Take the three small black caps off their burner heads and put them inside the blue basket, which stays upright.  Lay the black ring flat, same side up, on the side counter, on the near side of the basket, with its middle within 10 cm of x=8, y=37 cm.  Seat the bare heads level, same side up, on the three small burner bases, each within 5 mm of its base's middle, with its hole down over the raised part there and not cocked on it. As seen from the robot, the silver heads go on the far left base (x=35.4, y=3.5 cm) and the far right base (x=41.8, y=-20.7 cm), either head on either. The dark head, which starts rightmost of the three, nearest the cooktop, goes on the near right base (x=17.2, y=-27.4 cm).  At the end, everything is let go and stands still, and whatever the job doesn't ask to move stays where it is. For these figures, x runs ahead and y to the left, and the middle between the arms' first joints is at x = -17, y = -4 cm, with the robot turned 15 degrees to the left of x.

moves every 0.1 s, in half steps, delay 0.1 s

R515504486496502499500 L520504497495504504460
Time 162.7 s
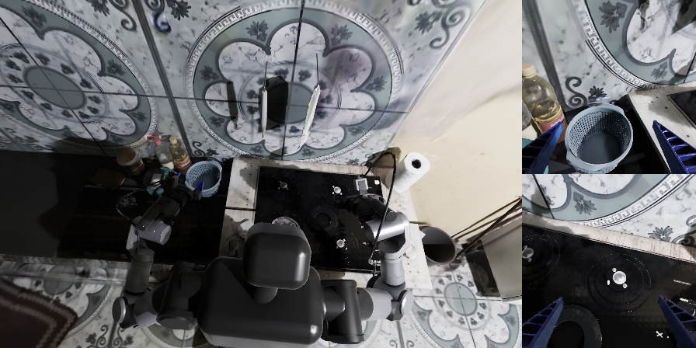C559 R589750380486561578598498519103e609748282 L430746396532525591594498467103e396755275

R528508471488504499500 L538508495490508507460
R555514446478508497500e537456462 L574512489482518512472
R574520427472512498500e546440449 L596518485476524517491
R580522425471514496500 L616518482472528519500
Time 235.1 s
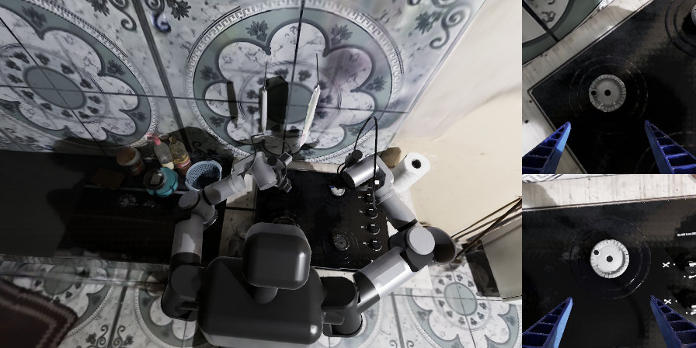C559 R590763391505594534599500485085e612701312 L523763400533587537574500433085e446721348

done
